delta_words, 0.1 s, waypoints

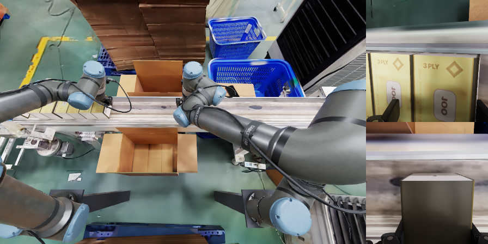R 41 756 405, 1 100 0, 100 -1 1, 68. L -477 744 420, -40 91 0, 91 40 0, 87. Camera 816, 1 92 39, 100 -1 0

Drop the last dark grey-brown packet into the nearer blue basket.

R left 1 up 17 away 1 tipaway 1 tipleft 1 close 22 L left 18 up 2 away 1 tipaway 0 open 1
